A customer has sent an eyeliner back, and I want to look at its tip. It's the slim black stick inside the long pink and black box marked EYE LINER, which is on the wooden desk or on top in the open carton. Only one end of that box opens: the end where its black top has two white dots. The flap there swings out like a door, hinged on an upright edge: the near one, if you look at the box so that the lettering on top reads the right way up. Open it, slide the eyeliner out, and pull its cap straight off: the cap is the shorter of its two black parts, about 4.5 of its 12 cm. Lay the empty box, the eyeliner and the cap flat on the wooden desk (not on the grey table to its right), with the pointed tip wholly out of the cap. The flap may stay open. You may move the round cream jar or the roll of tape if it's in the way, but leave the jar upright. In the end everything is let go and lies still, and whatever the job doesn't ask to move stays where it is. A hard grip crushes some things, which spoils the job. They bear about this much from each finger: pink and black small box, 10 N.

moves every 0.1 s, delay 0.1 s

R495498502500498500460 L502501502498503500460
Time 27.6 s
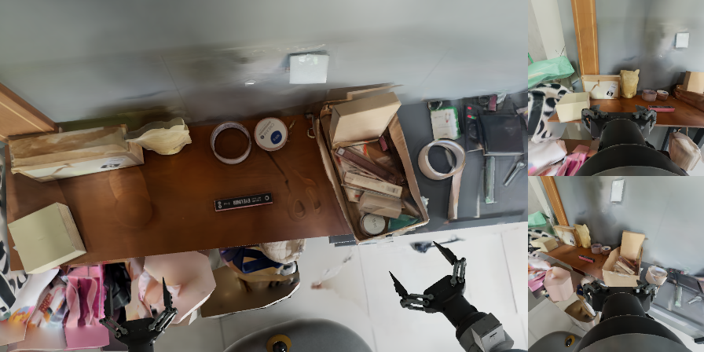C583 R571811251455558568583500555103e615766110 L435814241485528595599501515104e470791081

R489496504500496500460 L504502504497505501460
R479491509499492499460e528499527 L506501508494509502460e458501504
R471488512499489499472e538498540 L511504510491513502462e446502509
R468485513500487499484 L511502512491515504474
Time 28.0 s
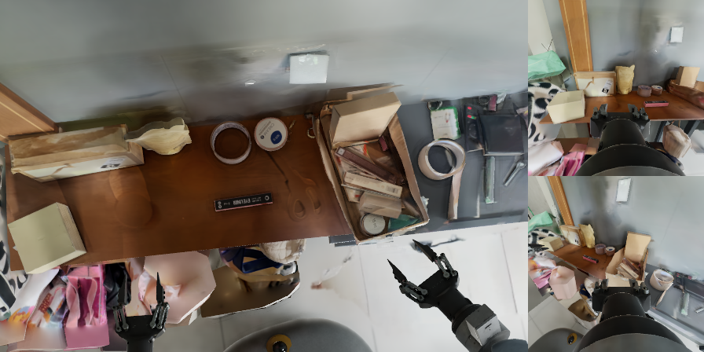C583 R565809254450559563579501562057e623767118 L438816243495535593600503505056e459792083

R468486513499488499494 L512503513491515503486
R482492509500493499500 L506501508495508502500
R482492509500493499500e527485535 L506502508495508502500
R474491510499490499500e535479551 L512507509491513502500e453495523
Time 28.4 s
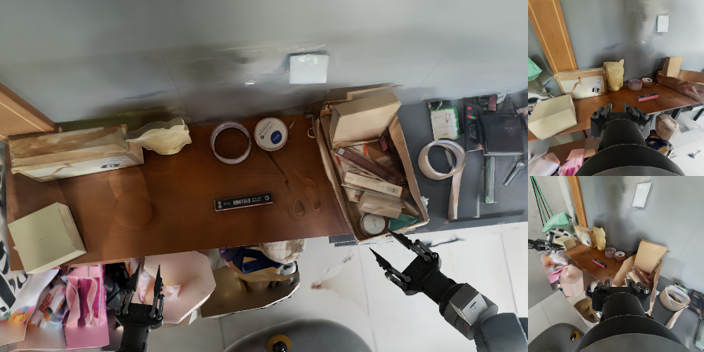C583 R554804258442560555569500572046e634768135 L443817247509545589599506487037e442793090

R470493512500487498500 L509503513491515503500e443492531
R472496513499488498500 L510505512491515503500
R472499513499488499500e521475562 L510506512491515504500
R472500513500488499500e521464564 L510506512491515505500e422455543
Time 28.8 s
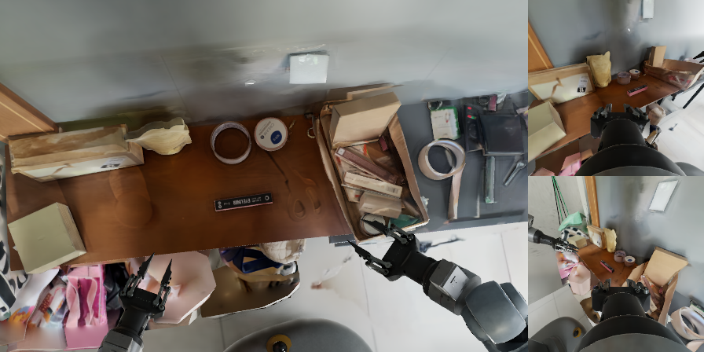C583 R542801263434561543555500583046e645761158 L449820251526557578593505465036e421789103

R476507513499489497500 L507506512491514506500e425446548
R475508514499489498500 L506507512491514507500
R476511514500488498500e501459564 L507507513492514507500
R476513515500488498500e492485552 L508506513492515507500
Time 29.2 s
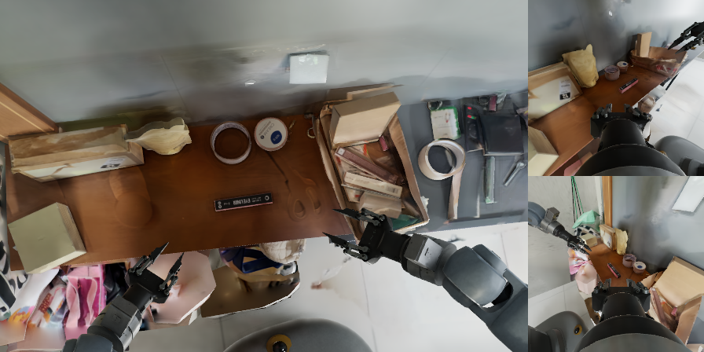C583 R529803267428563530539501592046e649750182 L455822256537569562583506444037e396770123

R479516516501489497500 L507505513492515507500e475459555
R474515515500489499500 L505504515493514508500
R474517515500489499500 L504504515494514509500
R475520516500489499500 L508505514494514508500
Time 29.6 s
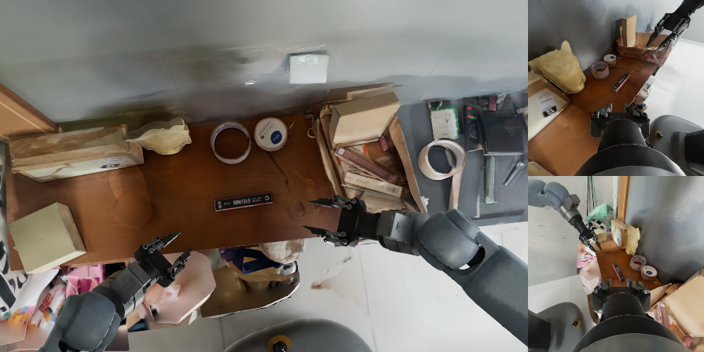C583 R519810271426566516522500598046e642755199 L460825260542579544567506426036e387756145

R476522514499489499500 L507505515494514509500
R476522515500490499500e472517531 L507505514494514509500e506477549
R486513511500495500500e485505520 L502501510497507505500
R486514509500494499500 L502502510498507506500
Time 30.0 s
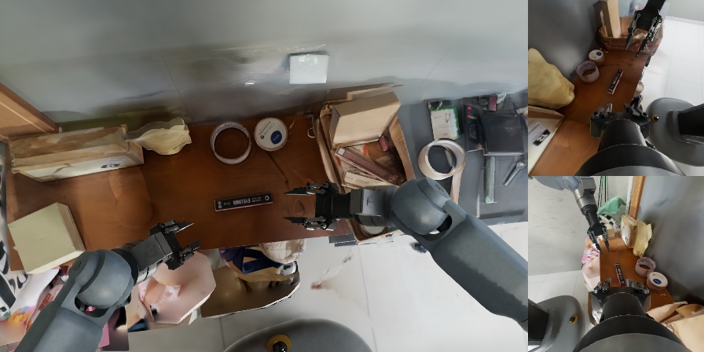C583 R510819276425566505506500600046e631766211 L465827264540587529550506414037e388747165

R480520510500490498500 L506507509495512508500
R484513508499493499500 L507501510497508505500e508482530
R489512510500495499500 L501501510498507505500e508480526
R486515509501494499500 L502504508497510507500
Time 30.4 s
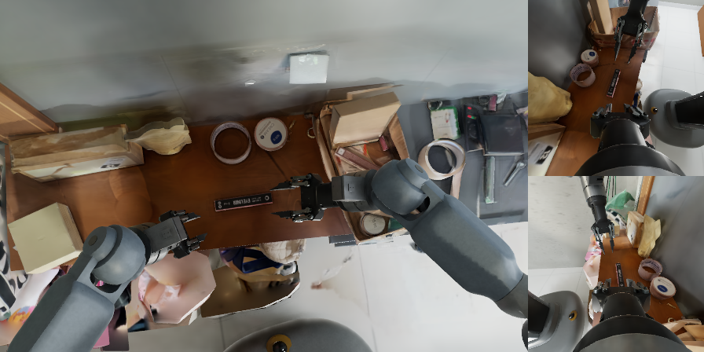C583 R504825279427568496495500600046e623769218 L467829267536591520538505408036e392742177

R484515506499494500500 L507502510497509505500
R489512505499496500500 L503503508497507505500
R491510505 L502503507498506505500e512484522
R491508501500499499500 L504501507499506504500e511483520
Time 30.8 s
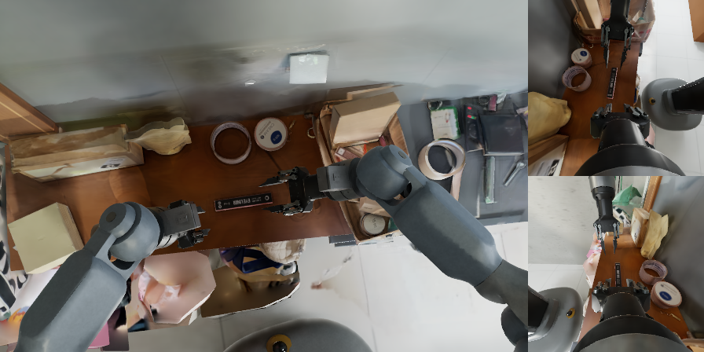C583 R498830281427568491488501599046e616772223 L470830269531594511526503403037e397737187

R492507501 L500501506499504503500
R494505502500499500500 L500501504498503502500
R496504501 L500502503499503502500
R496503501 L501501504500503502500
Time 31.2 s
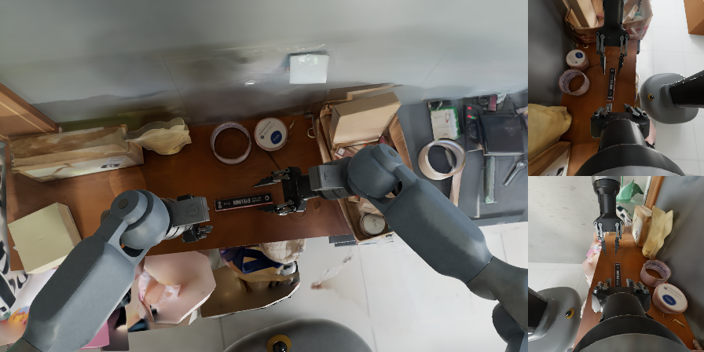C583 R496833281428569490487501599046e613773224 L471831271528596507519502402036e401733193

R495504500 L501501503499503502500e509486512
R495504500 L502500504499503503500e510484513
R495504500 L499500505500503503500
R497502500 L500500502
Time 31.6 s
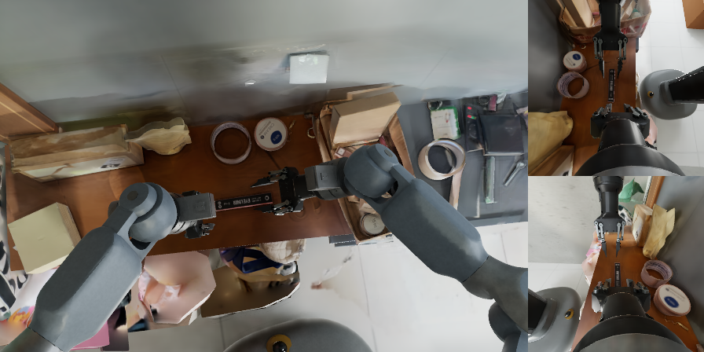C583 R494835281428569489487501599046e612774225 L472831272526597505515501401036e404729197

hold
hold
hold
R493506499501500500495 L500501501
R488511497501500500495 L500502500
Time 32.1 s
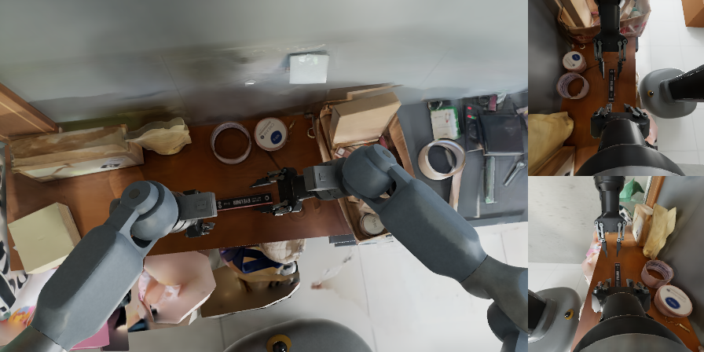C583 R493835281428569490487501599045e611774225 L472831272525597505514501401036e405729197

R487512494499499500495 L501502499
R494509496499499500495 L501502499
R495507498500500500495 L502505499e503493504
R495507499500500500495 L503507499e504493505
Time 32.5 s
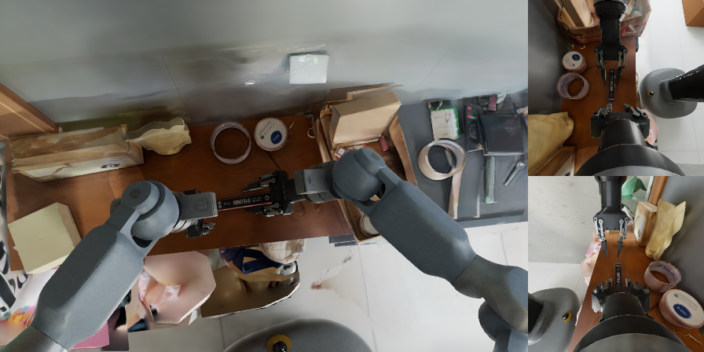C583 R489839280428568490486500599039e608776225 L472832272525597505514501401036e405729198

R494507497499500500495 L501505499
R498505498499500500495 L502504500
R499503499500500500495 L503505499
R500502499500500499495 L504507498
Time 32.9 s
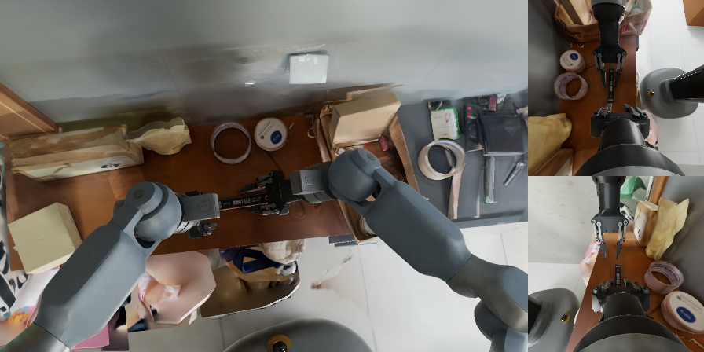C583 R487840280428568490486500599032e606777226 L473834272525597505514501401036e406727199

R500502498500500500495 L502505498e504493504
R499500498500500500495 L502504498e504491504
R500500498500500500495 L500502501
R500500499500500500495 L502501500
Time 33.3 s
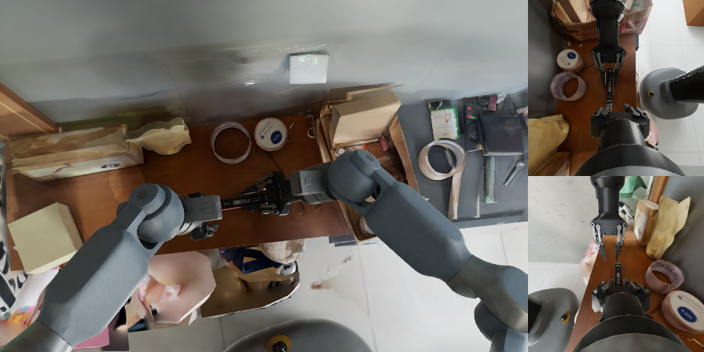C583 R487841280428569490486500599026e606777225 L474836271525597505514501401036e407726200

R500501500500500500495
hold
hold
hold
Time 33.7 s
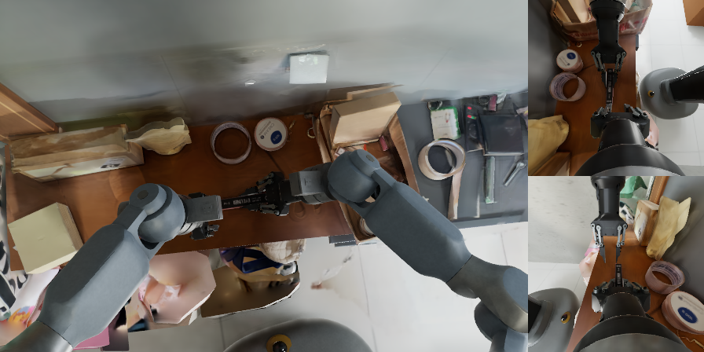C583 R487841280428568490486500599022e606777225 L474836271525597505514501401036e407726200

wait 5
L500502500
L500504500
L500505500
L500505501
L500504501e504495504
L500503500e503495503
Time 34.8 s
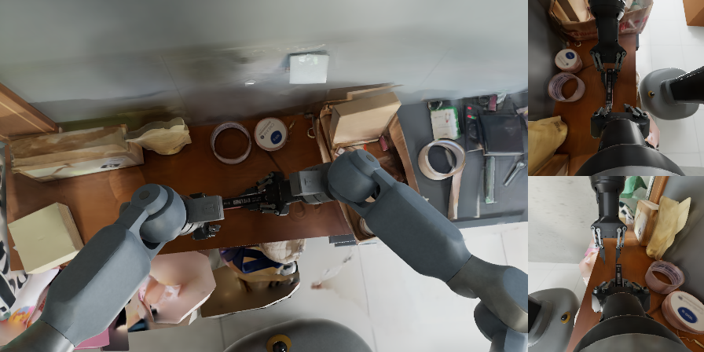C583 R487841280428568490486500599022e606777225 L475837271525597505514501401036e407726200

L498502499
L498501499
L497500499
L496500499
L495501499
L494501498
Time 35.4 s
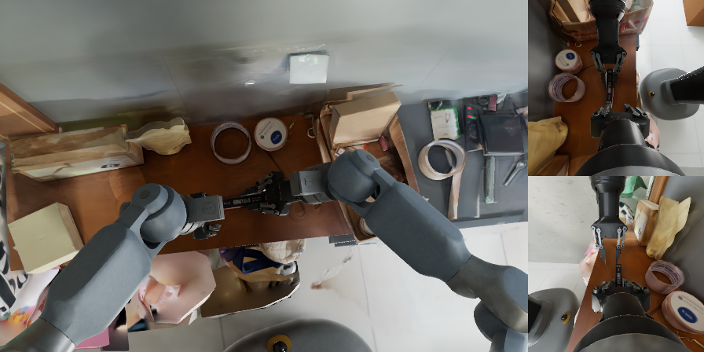C583 R487841280428568490486500599022e606777225 L475837271526597505514501401036e408725201

L493501499e501491501
L492502499e502489502
L492502500
L492502501
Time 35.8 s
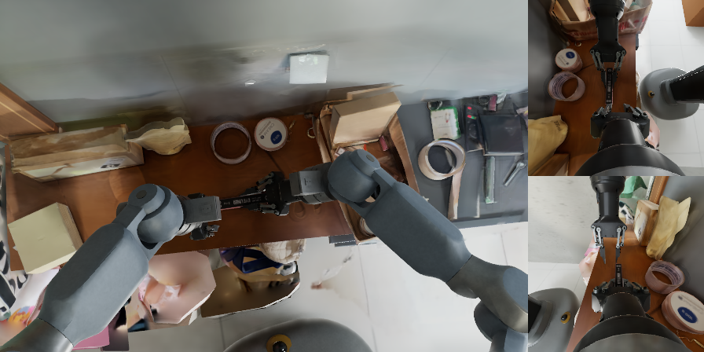C583 R487841280428568490486500599022e606777225 L474837271526596505513501401036e408722201

L491502501
L490502502
L490501502e502493502
L493501503e503493503
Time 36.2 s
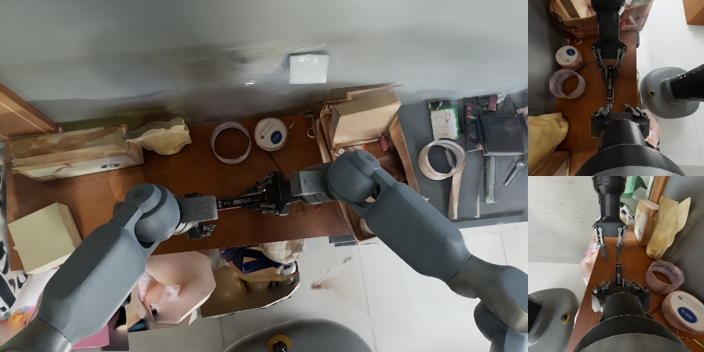C583 R487841280428568490486500599022e606777225 L472838271525597504514501401036e408722201

L495502505
L497503504
L498502502
L499503501
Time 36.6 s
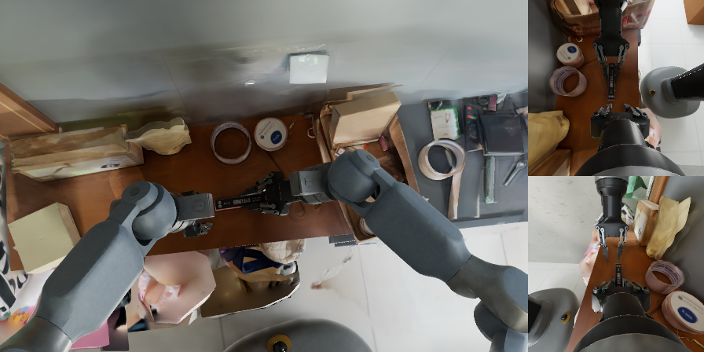C583 R487841280428568490486500599022e606777225 L470839272525597505514501401036e409721202

L500503501
L500504500
L500500500
L500500500
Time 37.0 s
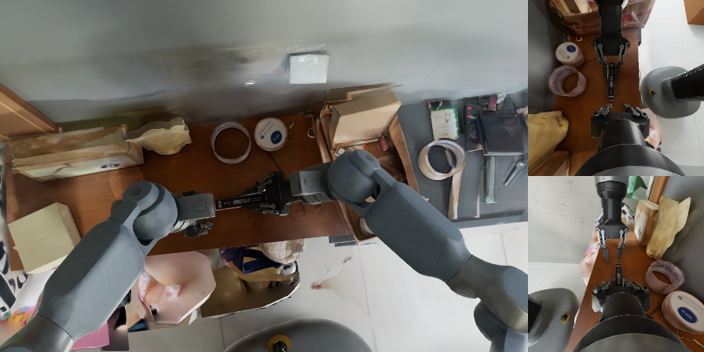C583 R487841280428568490486500599022e606777225 L470840272525597505514501401036e409721202

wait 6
L500497500
L500494500
L500494500
L501494499
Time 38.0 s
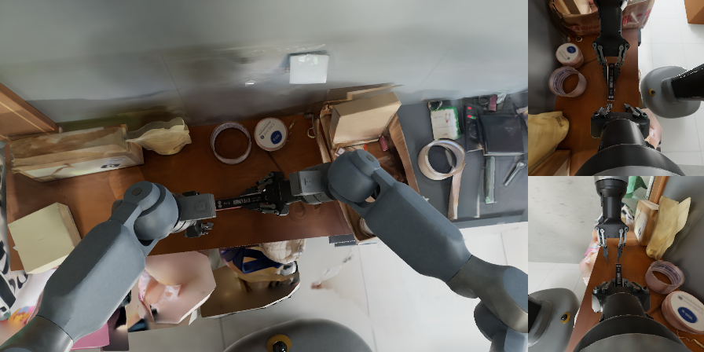C583 R487841280428568490486500599022e606777225 L471839272525597505514501401036e409721202

L502493498
L502494498
L503496498e503491502
L505497498e504491503
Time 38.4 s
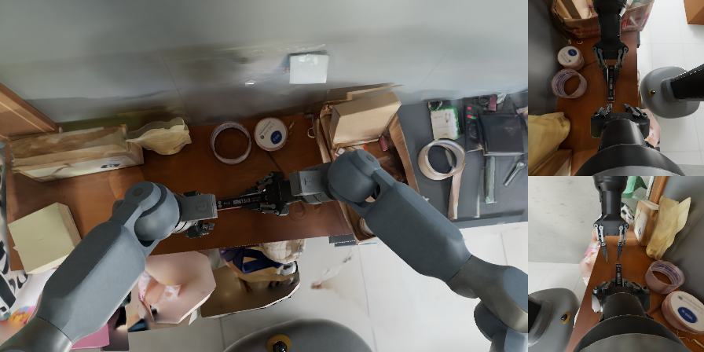C583 R487841280428568490486500599022e606777225 L472837272525597505514501401036e409719202

L505498499
L505500498
L505502498
L504503499
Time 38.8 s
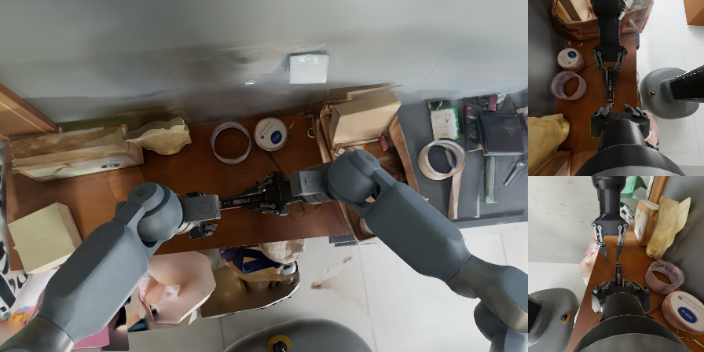C583 R487841280428568490486500599022e606777225 L473836271525597505514501401036e410717202

L503503499
L501502499e504494503
L500502500e505493503
L499502500
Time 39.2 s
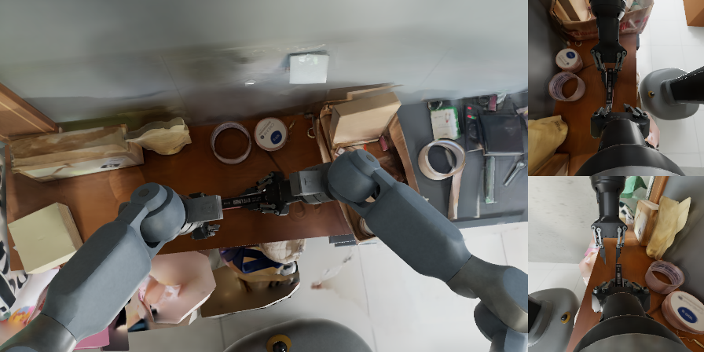C583 R487841280428568490486500599022e606777225 L474837271525597505514501401036e411717203

L499503500
L499502500
L500500500
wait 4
L500502499
L499502499
L499501499
L498501499
L498501499e503494501
L498501498e503493502
L497502498
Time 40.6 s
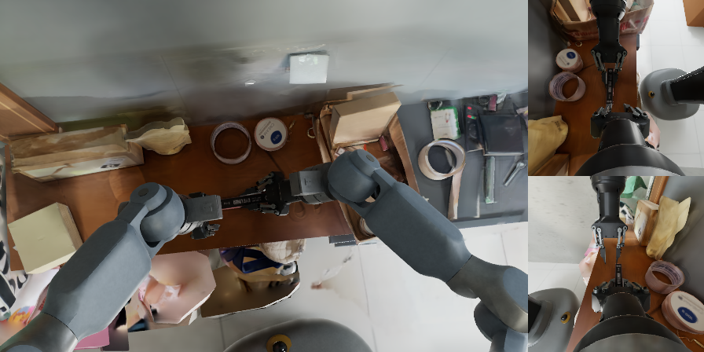C583 R487841280428568490486500599022e606777225 L474837271526597505514501401036e412715204

L497502498
L497501498
L497501498
L497501499
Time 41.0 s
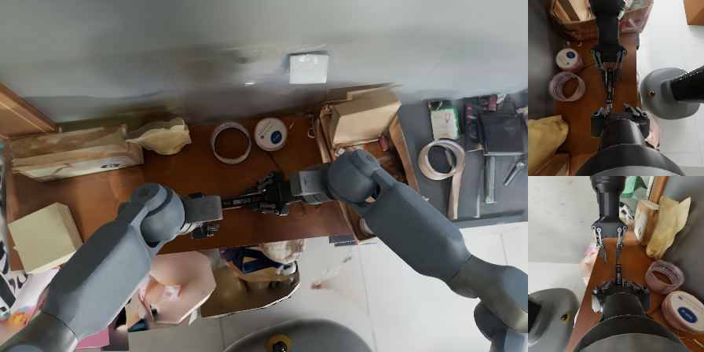C583 R487841280428568490486500599022e606777225 L474837271525597505514502401036e413714204

L498501499
L498501499
L498501499
L499501499
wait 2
L499498499500496500500
L499495500500493500500
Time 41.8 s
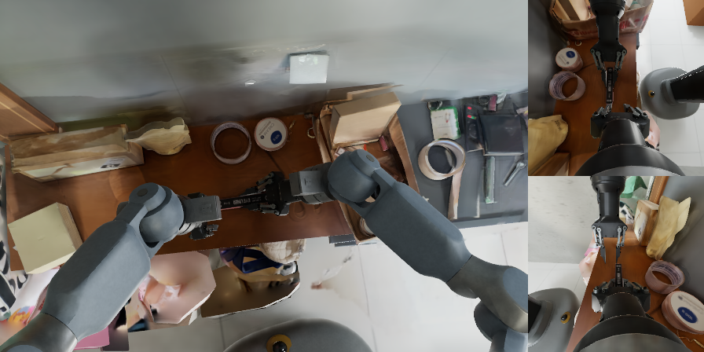C583 R487841280428568490486500599022e606777225 L473837271525597505515501401036e412714204

L500493500500493500500
L504492504500489499500
L503494505499484499500e499495498
L502497504499482499500e499495499
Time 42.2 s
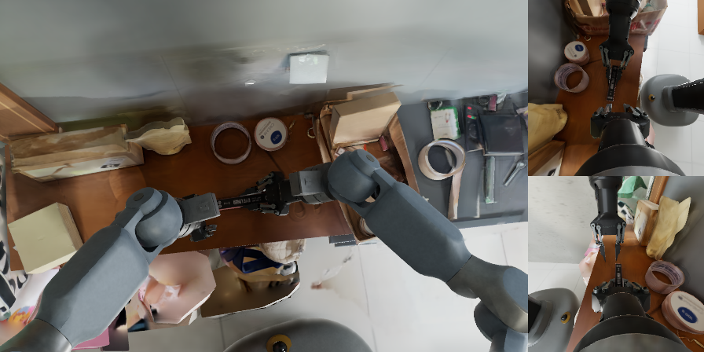C583 R487841280428568490486500599022e606777225 L472836271524597507527500404036e410714202

L500498504500482500500
L501497503500483499500
L502498502499483499500e498498498
L503498503499482499500e506487504
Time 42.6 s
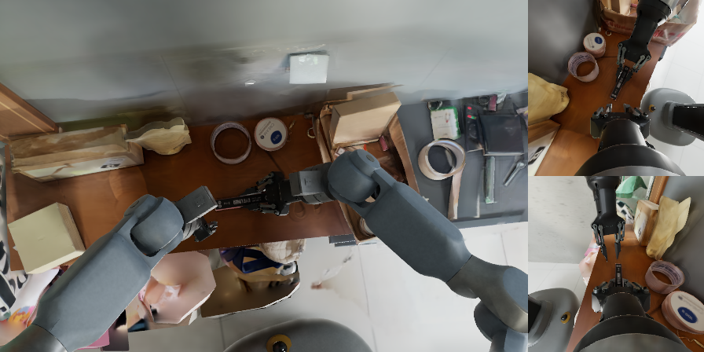C583 R487841280428568490486500599022e606777225 L471836272522597512553499415036e408715200

L501497504500483500500
L500497504500483500500
L501498503499483499500e506490503
L500497504499483500500e506490504
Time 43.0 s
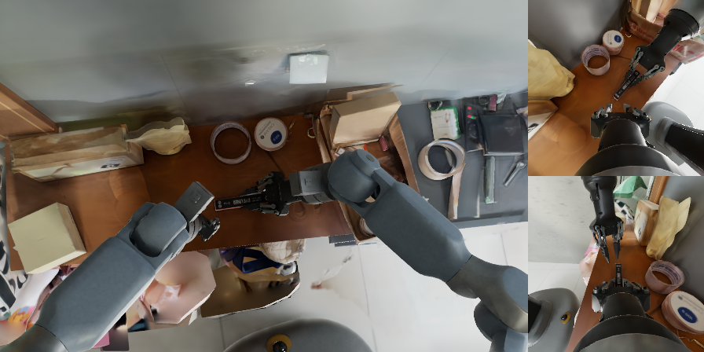C583 R487841280428568490486500599022e606777225 L471836273519597516575496434036e409712201

L500497505500483500500
L501497504500483499500
L502498504499482499500e508491505
L502498504499483499500e513486508
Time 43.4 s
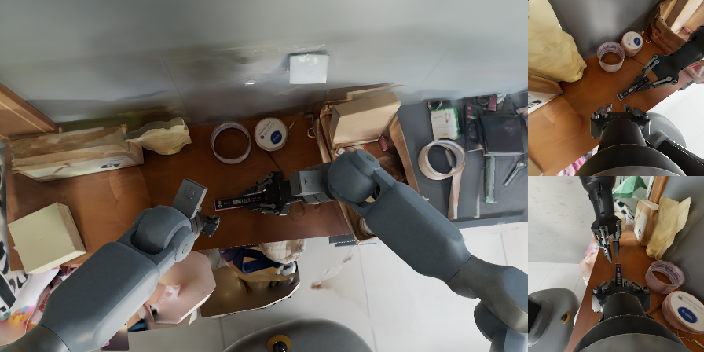C583 R487841280428568490486500599022e606777225 L469837274514597518591494460036e411710202

L500496506500484500500
L499497505500482500500
L502498504500482500500
L505498504499483499500e506500505
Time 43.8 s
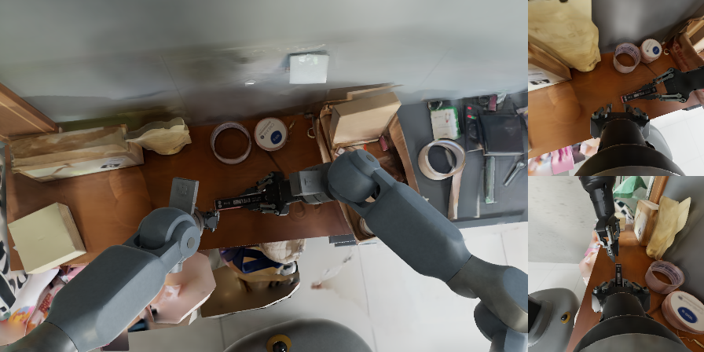C583 R487841280428568490486500599022e606777225 L468836275509597520599494487036e414707203

L504499503499483499500e503504503
L502500504500486500500
L503502502500488499500
L503501503501494499500e493517497
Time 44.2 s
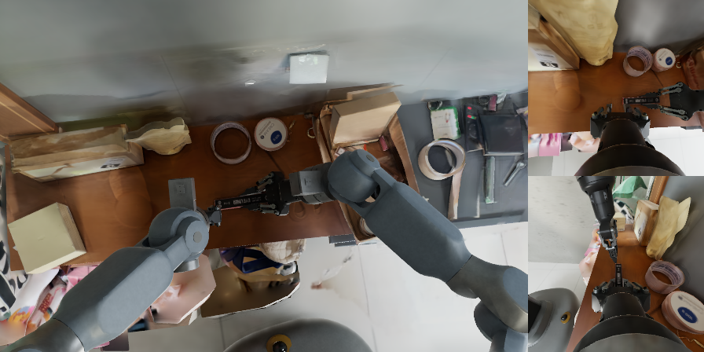C583 R487841280428568490486500599022e606777225 L468837275505598520599493511036e414709204

L504500503e490519496
L504501501
L505500501
L504499501
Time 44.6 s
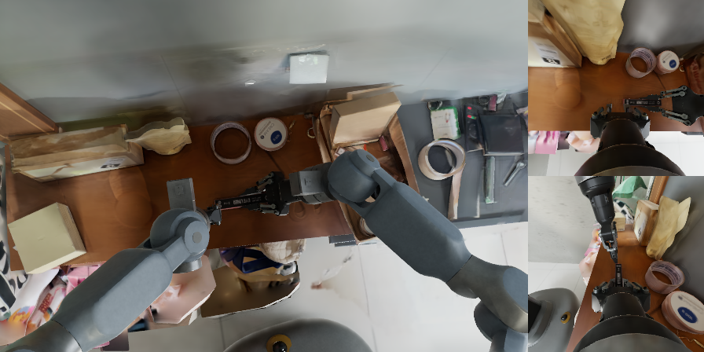C583 R487841280428568490486500599022e606777225 L467838276504598521599493514036e412714203

L504499502e494513497
L505498502e495513497
L505498501
L505497502
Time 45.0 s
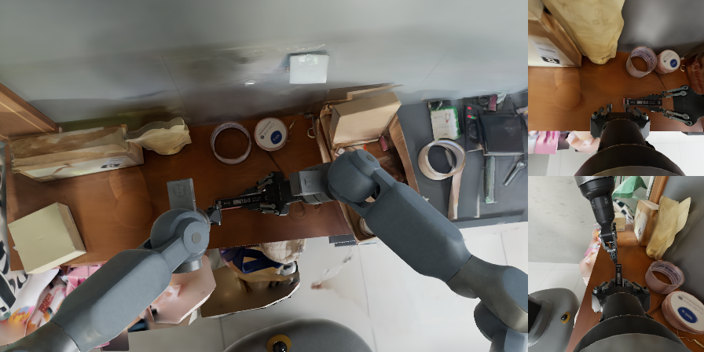C583 R487841280428568490486500599022e606777225 L467839275504598521599493514036e410717203

L505497502
L504497502
L504498502
L504498502
L500500500
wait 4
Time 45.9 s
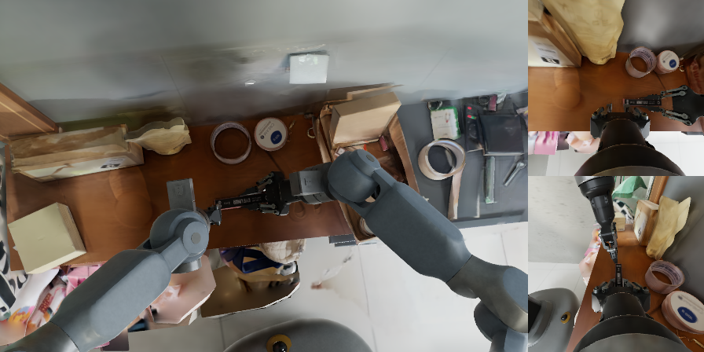C583 R487841280428569490486500599022e606777225 L468838276505598521599492514035e410717202

L500497500
L500494500
L501494500
L502496501e497508498
L500500501e497512499
L500502500
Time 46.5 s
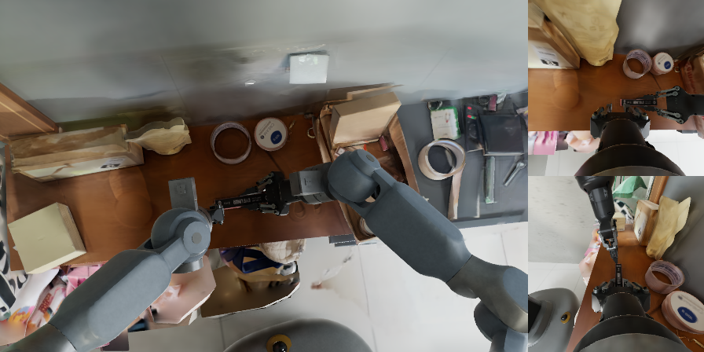C583 R487841280428569490486500599022e606777225 L469836276506597522599491513035e409718202

L497503500
L496504500
L496504500
L496504500e498511499
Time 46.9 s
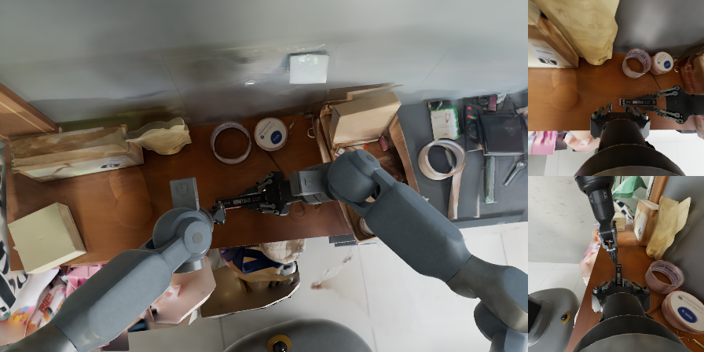C583 R487841280428569490486500599022e606777225 L470837276506598521599491513035e409720202

L496504500e497513498
L496505498
L495502500
L495501500
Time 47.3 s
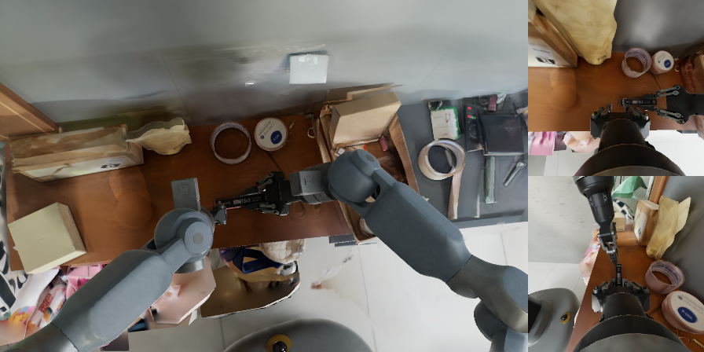C583 R487841280428569490486500599022e606777225 L471838276506597521599491513035e408723201

L494502500
L495502500
L496501500
L497501499
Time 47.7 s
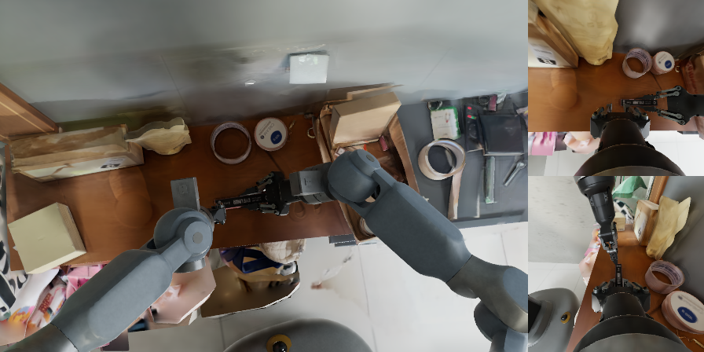C583 R487841280428569490486500599022e606777225 L470838276506597522599491513035e408723201

L498501499
L498501499
L498501499
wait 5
L498501500
L497502500
L497502500
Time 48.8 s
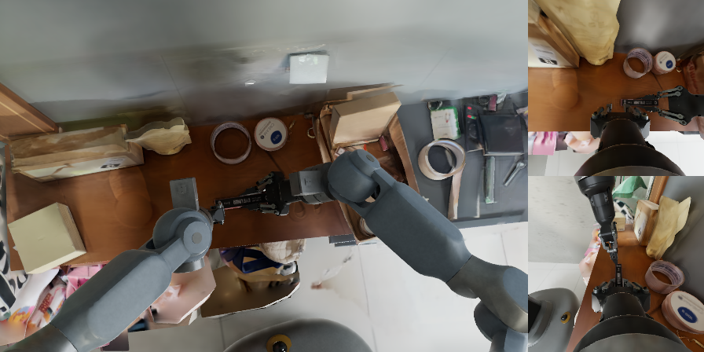C583 R487841280428569490486500599022e606777225 L469838276505598522599492513036e408723201

L497502499
L496502499
L496502499e498508498
L496502499e498508498
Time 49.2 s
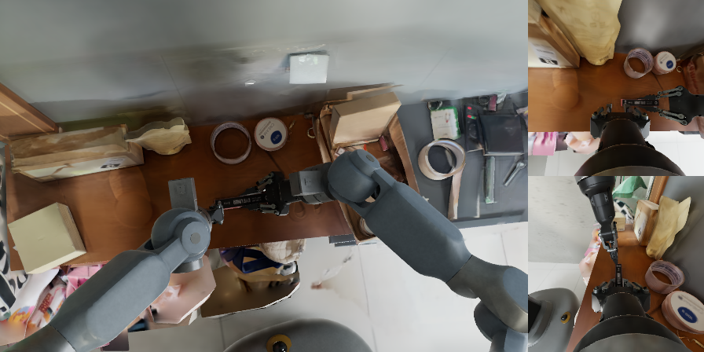C583 R487841280428569490486500599022e606777225 L469838276505597522599492513036e408723200

L497502499
L497502499
L497502499
L496502499
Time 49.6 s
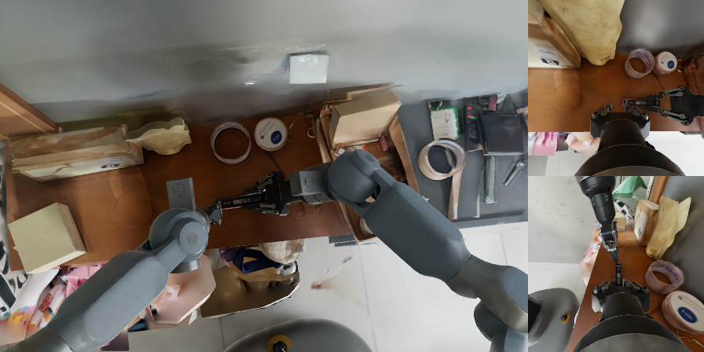C583 R487841280428569490486500599022e606777225 L468838276505597522599492513036e407724200

L496501500
L499498502
L502497503
L503497503
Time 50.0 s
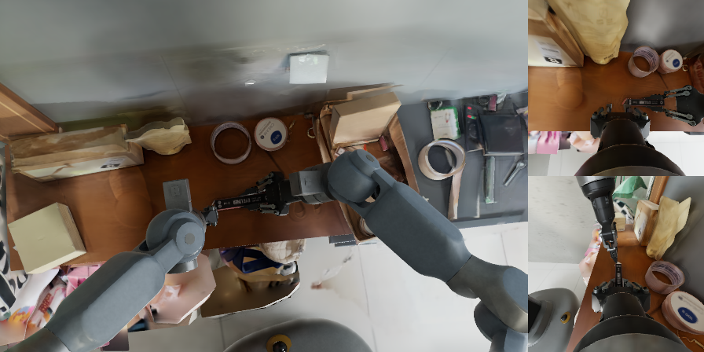C583 R487841280428568490486500599022e606777225 L465839275504598521599493514036e406725199

L504497503
L504497503
L504497503
L503497503
L503498502
L502499501
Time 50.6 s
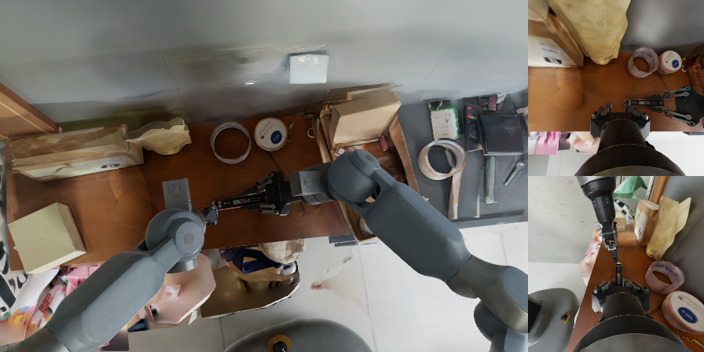C583 R487841280428568490486500599022e606777225 L466839276505598521599492514036e406725199

L502499501
hold
hold
hold
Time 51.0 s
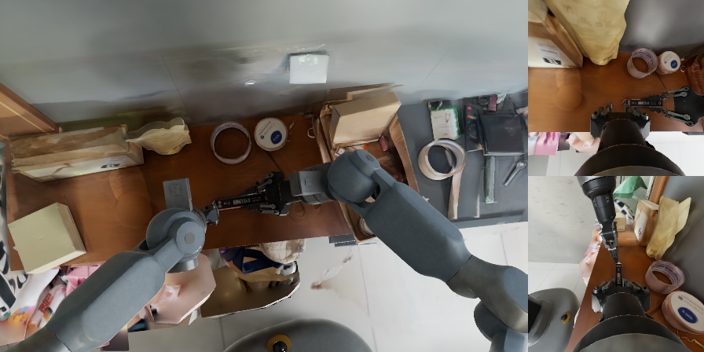C583 R487841280428568490486500599022e606777225 L466838276505598521599492513036e406725199

hold
L499501501
L498503502
L497503503
L496504503
L495503505
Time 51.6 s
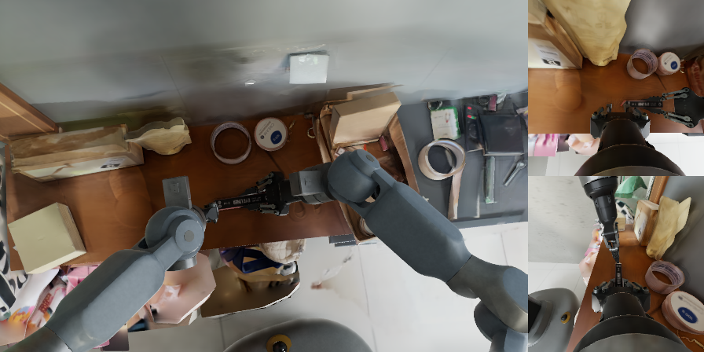C583 R487841280428568490486500599022e606777225 L466839277506598521599491513036e407725199

L494502506
L497501506
L498502506
L499501505
